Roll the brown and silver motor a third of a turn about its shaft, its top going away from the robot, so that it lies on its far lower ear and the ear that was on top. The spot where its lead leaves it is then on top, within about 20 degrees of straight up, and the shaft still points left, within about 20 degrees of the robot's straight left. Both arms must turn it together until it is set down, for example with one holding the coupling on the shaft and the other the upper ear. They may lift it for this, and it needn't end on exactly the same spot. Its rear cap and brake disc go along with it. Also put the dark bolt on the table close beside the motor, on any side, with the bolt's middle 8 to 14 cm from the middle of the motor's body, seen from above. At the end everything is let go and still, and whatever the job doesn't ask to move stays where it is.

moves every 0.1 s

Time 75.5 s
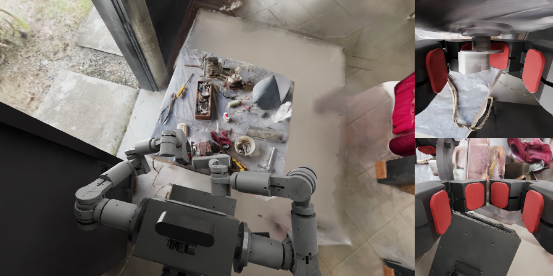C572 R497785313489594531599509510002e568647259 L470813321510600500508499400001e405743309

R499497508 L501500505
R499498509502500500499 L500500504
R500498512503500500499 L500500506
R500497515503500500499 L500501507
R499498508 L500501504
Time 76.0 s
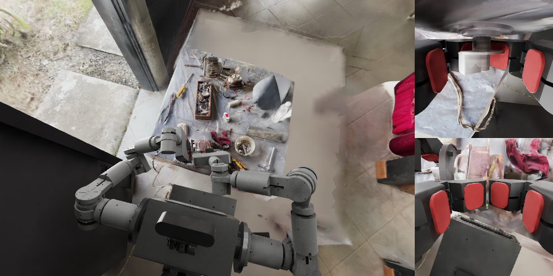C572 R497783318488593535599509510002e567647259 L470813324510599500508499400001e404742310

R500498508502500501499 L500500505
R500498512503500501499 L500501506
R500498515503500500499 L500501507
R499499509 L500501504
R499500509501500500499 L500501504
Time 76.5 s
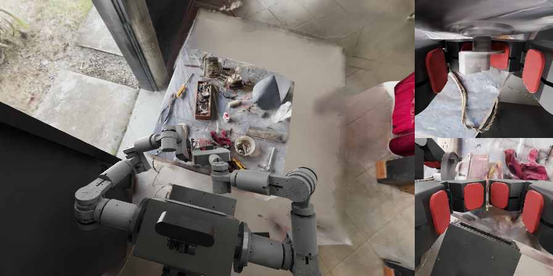C572 R497783324488591539599509511002e567647259 L470814327510599500508499400001e403741311

R499500512502499501499 L500502506
R499499514 L500502508
R500499509 L500501504
R500501508 L500501504
R499502512498500501499 L500502506
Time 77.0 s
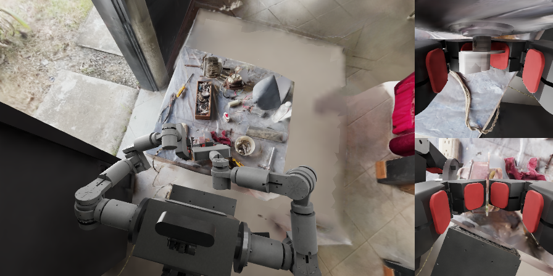C572 R496782330486591540599509512002e568650261 L469815330510599500508499400001e403740311

R499502514497500501499e510517515 L500503507
R499502513497500501499e508517513 L500503507
R499503512 L500503506
R499503511498500501499 L501503506
R499503508 L501503504
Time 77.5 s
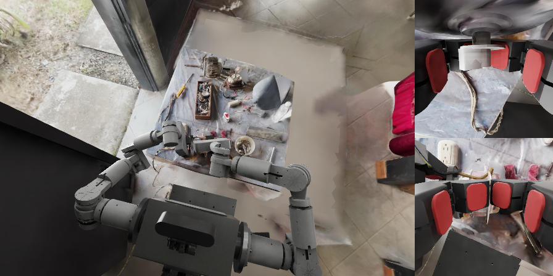C572 R497783337485592537599511512002e570657266 L468817334509600500509499400001e402740312

R499503507498500501499 L501502503
R499503508 L501502504
R499503507498500501499 L501502504
R499502506 L501502504
R499502505498500500499e493500498 L501501503
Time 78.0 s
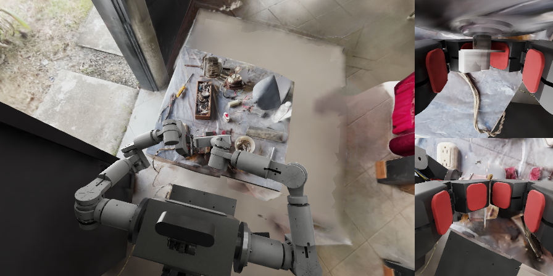C572 R496784341484593534599513512002e570661268 L468818335509600500508499400001e402739312

R499502504e492498498 L501501502
R499502503 L501502502e503502498
R500502504499500501499 L502502503
R499502504 L501501502
R499502504 L501501501
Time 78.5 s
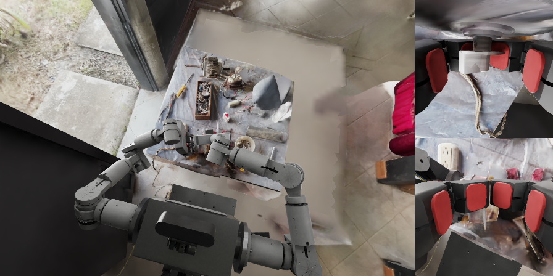C572 R495785343483593533598514512001e568662269 L467819336509600500508499400001e402740312

R500502503499500500500e494500498 L502501502
R500502502e494498498 L502501502
R499501502
R500501502 L501500501
R500502502 L501501501
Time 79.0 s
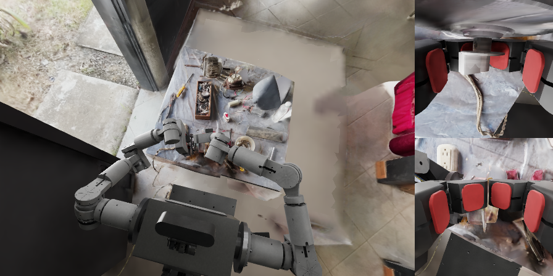C572 R495785344483593532598514512001e566662268 L467819337509600500508499400001e402740312

R499501502499499500500 L502501501
R500501502 L501501501
R500502502e496499498 L501501501
R500502502e495498498 L501501501
hold
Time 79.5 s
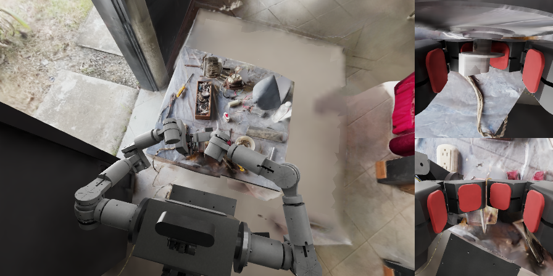C572 R495786346483594531598514512001e565663268 L468820337509600500508499400001e402740312

R500501501 L501500501
R500501502499500501500 L501500502
R500501502 L501501502
R500502502e495501499
Re494499498
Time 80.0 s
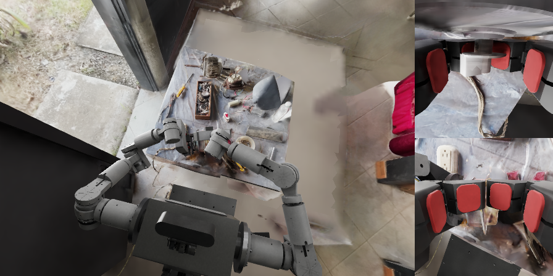C572 R495786347482594530598515512000e565664269 L468820338509600500508499400001e402740312

hold
hold
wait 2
R500501501 L500500501
R500501502
R500501502
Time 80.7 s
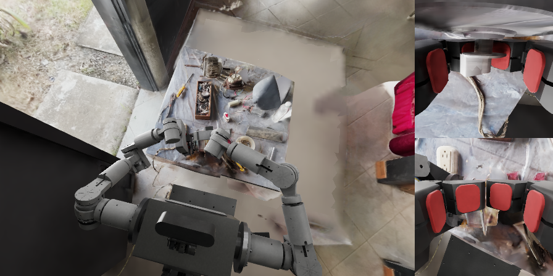C572 R495787347482594530598515512000e564664269 L468820338509600500508499400001e402740312

R500501503
hold
hold
R500500502 L500500501
R500500502
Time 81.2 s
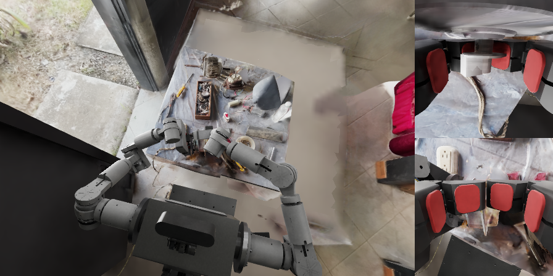C572 R495787348482594530598515512000e563665269 L468820338509600500508499400001e402740312

R499501502
R500501502
R500500503 L499500501
R500500503e494500498
R499500503e493500498 L500500501
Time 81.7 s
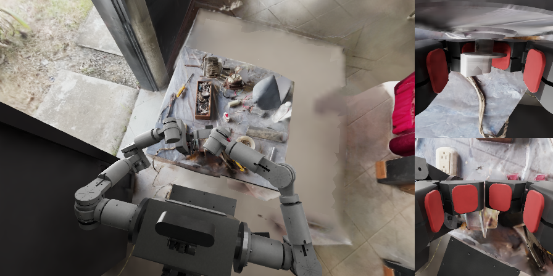C572 R495787349482594530598515512000e562666269 L468820339509600500508499400001e401740312

hold
R500500501
hold
hold
hold
hold
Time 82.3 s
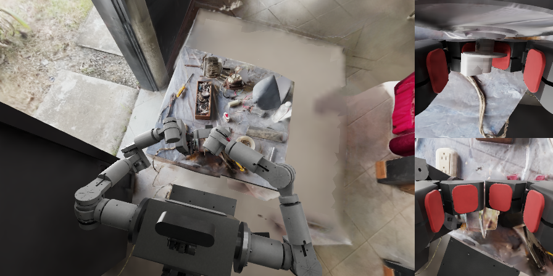C572 R495787349482594530598515512000e561666269 L468820339509600500508499400001e402740312

hold
hold
hold
R500499499500500500509 L500501500500500500509
R500497498 L500502499
R500494500
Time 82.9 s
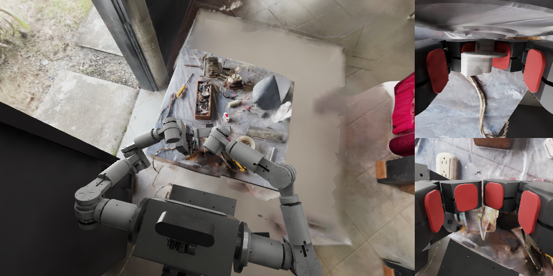C572 R496786351482593531598515512001e562665268 L468820339509600500508499400001e401740312

R500500500500500500500 L500500500
R500500500500500500500
R499500498
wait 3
R500498500
R500497500
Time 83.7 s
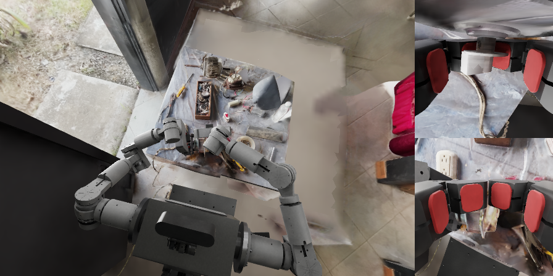C572 R496786350482594530598515512001e562665268 L468821339509600500508499400001e401740312

R501496500
R500495499
R500493499
R500492499
R500490499
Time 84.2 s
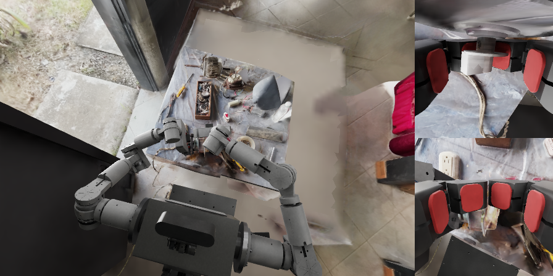C572 R495782349482594530598514512001e562663268 L468821339509600500508499400001e401740312

R501489499
R501488497
R500487497
R500491498
R500497499e496495496
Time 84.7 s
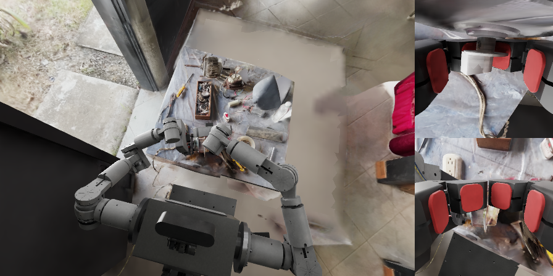C572 R495777348482594530598515512001e562660266 L468821339509600500508499400001e401740312

Re496497497
hold
hold
hold
hold
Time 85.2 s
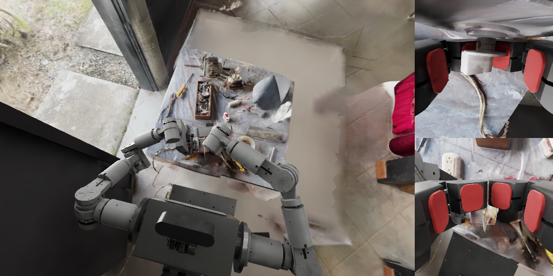C572 R496777348483594530598514512001e561659266 L468821339509600500508499400001e401740312

hold
R502494500500500500540 L500498500500500500540
R503488499500500500540 L500495500500500500540
R502491499500500500540 L500497500500500500540
R502492499500500500540 L499495499500500500540
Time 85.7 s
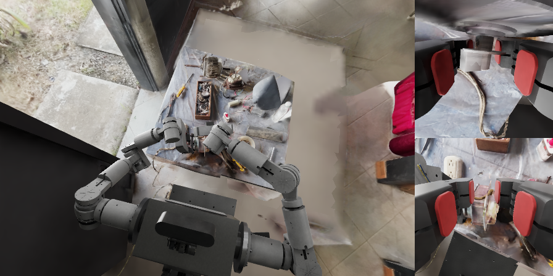C572 R496774348482594531598515512069e562658265 L468819339510600500508499400068e402739312

R502490499500500500540 L499492499500500500540
R503490500500500500529 L499488498500500500528
R503491499500500500514 L499487497500500500513
R502494499e496493494 L499491499
R502495500e495494494 L498491499
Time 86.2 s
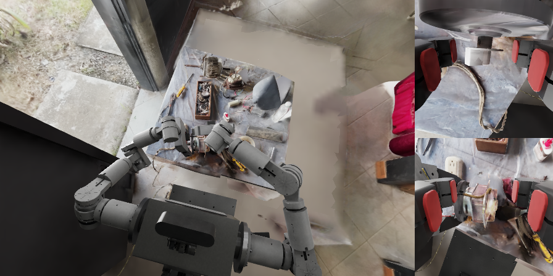C572 R498770348483594530598515512106e562655263 L468814338510600500509500400106e402737313

R501496500 L498487498
R501495500 L498485498
R501497499 L498491499
R501498499 L496491500
R501498500 L494489500
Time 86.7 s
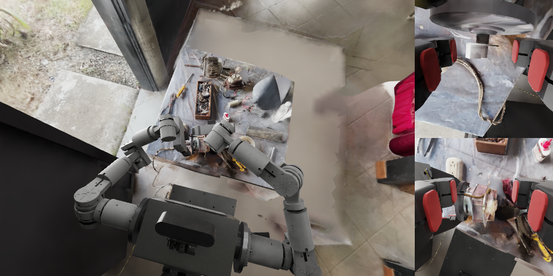C572 R498768348482594531598515512106e562654262 L467808338510599500509499400106e403735314

R501498500 L493487500
R501498500 L494487499e494491506
R500498500 L496491500e495492505
Re495498497 L493492500
R501499500e495497496 L490491500
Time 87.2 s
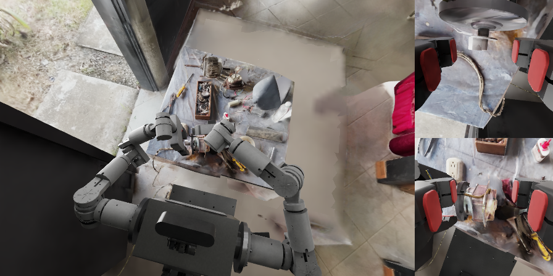C572 R498767347482594530598515512106e561653262 L464802338510599500509499400106e401732316

R501499499 L488491500
R500499499 L489491500
R500498501 L489491500
L489491500
L489491500e487491506
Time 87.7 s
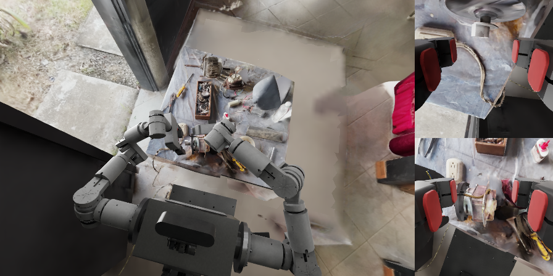C572 R498766348482594531598515512106e561653261 L458797338510599500509499400106e398730318

L488491500e485489506
L488491500
L488492501
L488492501
L488492500e485490505
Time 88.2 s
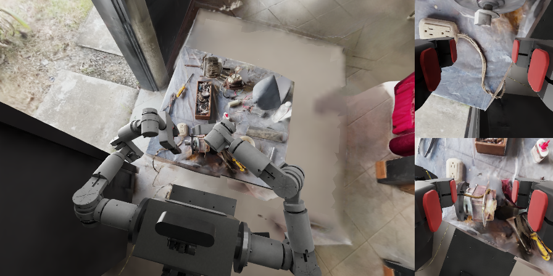C572 R498767348482594531598515512106e561653261 L452793338510599500509499400106e392727320

L489492500e484489505
L489492501
L489491501
L488490501
L489490500
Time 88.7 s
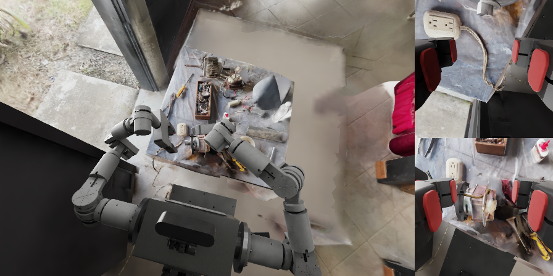C572 R498767348482594531598515512106e561653261 L447788338510599500509499400106e387722321

L490491500e486488504
L491493500e485487504
L491493501
L493494501
L494494500
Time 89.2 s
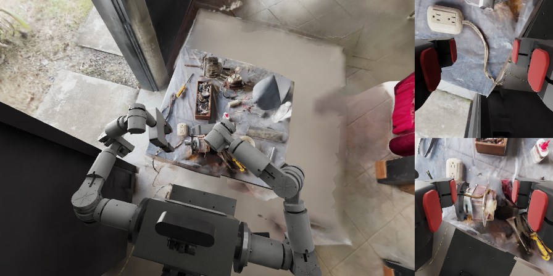C572 R498767348482594531598515512106e561653261 L443785339510599500509499400106e382718323

L495494500
L496494500
L497494501e493490502
L497495501e492490502
L497495500
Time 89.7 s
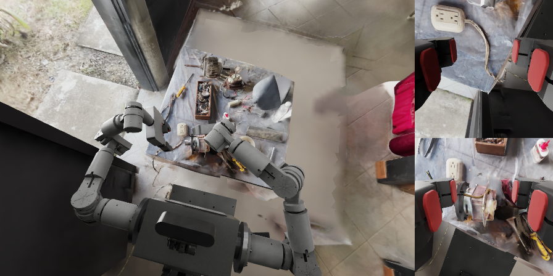C572 R498767348482594531598515512106e561653261 L441781339510599501509500400106e380715323

L497496500
L498497500
L498497500
L497497500
L498497500
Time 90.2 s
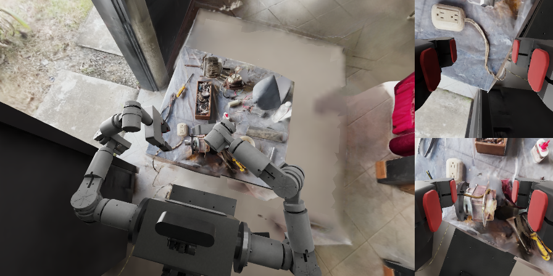C572 R498767348482594531598515512106e561653261 L440780339510599500508500400106e379714323

L498498500
L498498500
L498498500
L499498500
L498498500
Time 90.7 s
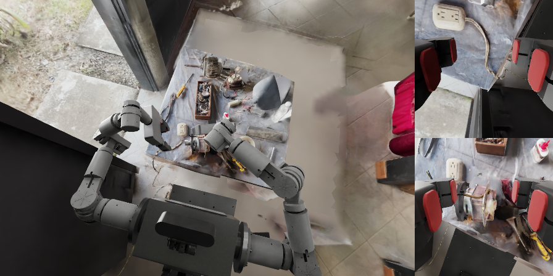C572 R498767348482594531598515512106e561653261 L440779339510599500509500400106e379713324

L498498500e495495501
L498498500e495494501
L499498500
L499498500
L499498500
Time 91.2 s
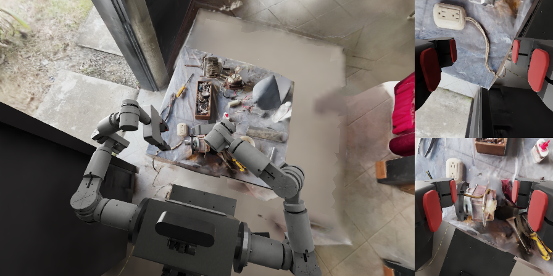C572 R498767348482594531598515512106e561653261 L439777339510599500508500400106e377711324

L498498500
hold
hold
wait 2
R504500503501501499500e501499500
R514499514504503498500e504498500
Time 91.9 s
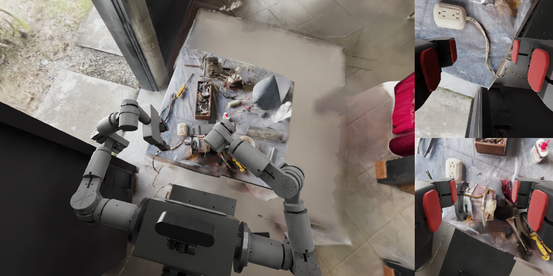C572 R499767348483593531598514511106e561652261 L439777339510599500508500400106e377711324

R528497529507505497500e508497500
R541493543511507495500e511496500
R548490549513508495500e515495500
R549487551515507496500e518493499
R548485549516505496500e520493499
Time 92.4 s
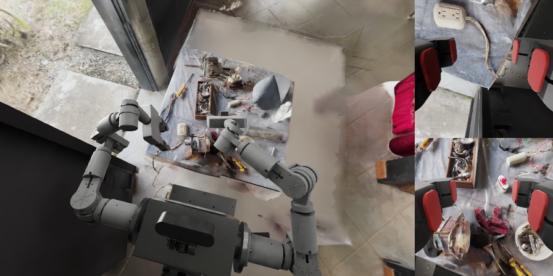C572 R519763368494587550600506502106e567650261 L438777339510599500508500400106e377711324

R541486542515503498500e522493498
R533489532513501500500e523493497
R524495520510499502500e523493497
R515503506506497503500e523493496
R508512492502496504500e523494495
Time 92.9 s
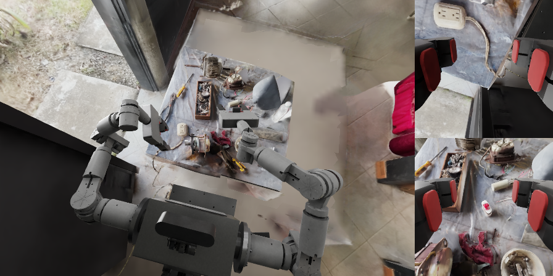C572 R535761381493575566600507502106e580646259 L438777339510599500508500400106e377711324

R502519480499495506500e522494495
R498524471497495506500e521494494
R496524466495495506500e518496494
R495522467495496505500e514496495
R497517473495498504500e511498496
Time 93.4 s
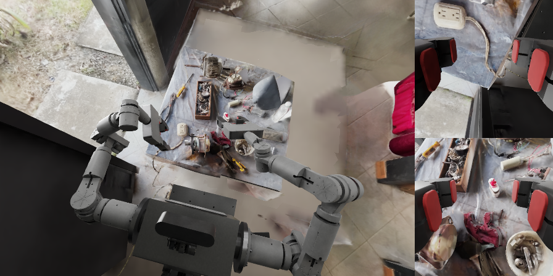C572 R533773366481578560598517509106e589644257 L438777339510599500508500400106e377711324

R498511482497498502500e506499498
R499504493e503499499
hold
hold
hold
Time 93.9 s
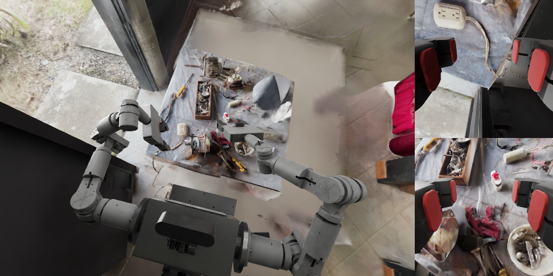C572 R533774363479578559598519510106e590644256 L438777339510599500508500400106e377711324

hold
R500500503e500501501
R499500510500501502500e498503503
R499499520501503505500e495506506
R498500528502503506500e492509508
R497501533502502506500e488512510
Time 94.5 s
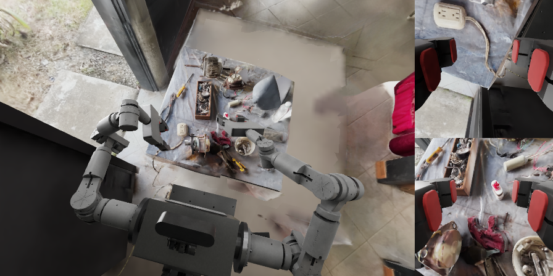C572 R533773373476575561596526506106e588647259 L438777339510599500508500400106e377711324

R496502534501501506500e486515512
R495505532499500506500e485518513
R493508527498500506500e484520514
R493513519496498504500e484522513
R493516511494498503500e483523513
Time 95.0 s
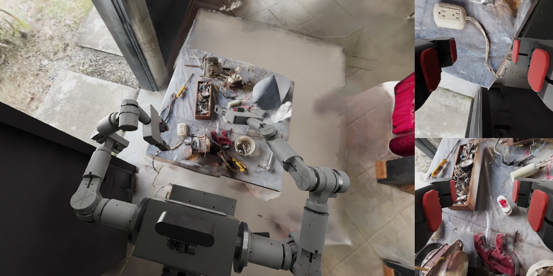C572 R530776388469574559593535505106e580657266 L438777339510599500508500400106e377711324

R497521502492497500500e483524511
R499525493490497497500e482524510
R504527486488498495500e483524509
R510527480488499493500e484523507
R515525477489501491500e484521505
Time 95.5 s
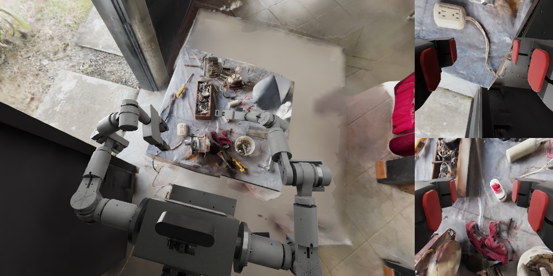C572 R533789383473586543596529501106e572669270 L438777339510599500508500400106e377711324

R517521478489502490500e485520504
R518517479491503490500e488521504
R519514480492503490500e489515502
R517508485494503491500e492514502
R513506488496503493500e494509501
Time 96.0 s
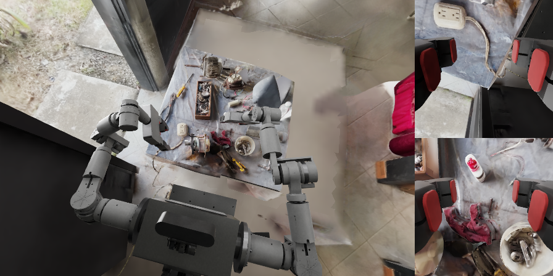C572 R542795374490594532599513492106e566677272 L438777339510599500508500400106e377711324

R507503493498502496500e495504500
R503501497e498502500
hold
hold
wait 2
R499505500500501500460
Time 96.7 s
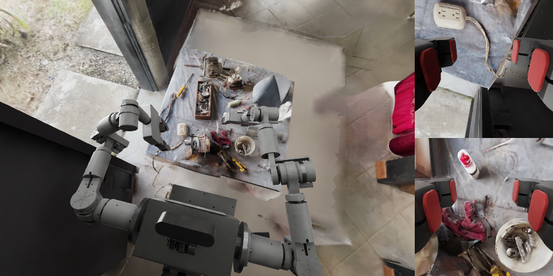C572 R544796372494595531599510491106e565678272 L438777339510599500508500400106e377711324

R499511500500503500460
R500514500500504500460
R500514500500504500460
R500511500500503500496
R500511499500502500477
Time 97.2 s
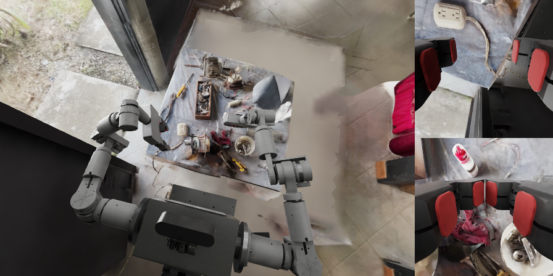C572 R543802372495595531598510485003e564681272 L438777339510599500508500400106e377711324

R500511500500503500500
R500510500500503500500
R500509500500502500500e501501501
R500506500
R501506500
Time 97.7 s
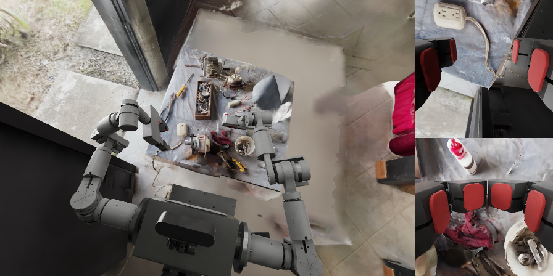C572 R542807372496595531598510482001e564683273 L438777339510599500508500400106e377711324

R501506500500501500500
R500507499
R500506500
R500505500500501500500
R501505500
